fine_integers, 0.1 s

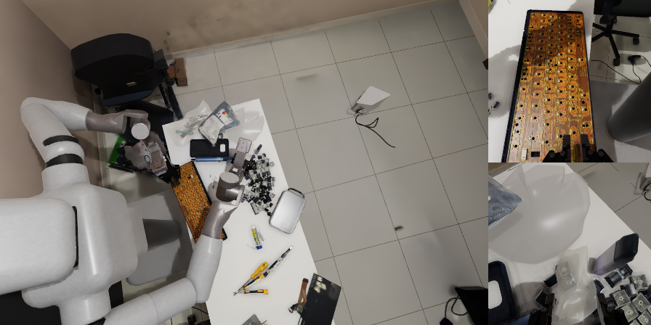R 497 178 39, 39 51 -77, 80 -60 1, 48. L 195 150 59, 12 -75 -65, -99 -15 0, 11. Camera 409 -80 1132, 7 21 -97, 96 -29 1
49671,17759,3949,-24219,-12048,-8771,4782,19544,15033,5860,18564,-15852,8539,1100

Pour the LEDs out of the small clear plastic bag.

49706,17958,3042,-24474,-11578,-8675,4466,19536,15006,5839,18570,-15841,8546,1101
